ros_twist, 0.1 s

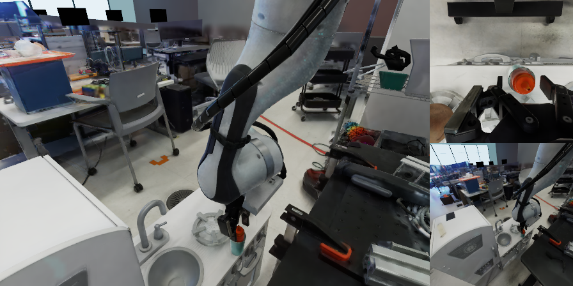R 507 47 89, -15 -2 -99, -6 100 -1, 62. Camera 270 427 631, 57 -65 -49, -75 -66 0

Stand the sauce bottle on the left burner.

twist: {linear: {x: 0.000, y: -0.001, z: 0.004}, angular: {x: 0.00, y: 0.00, z: 0.00}}
gripper: {position: 0.062}
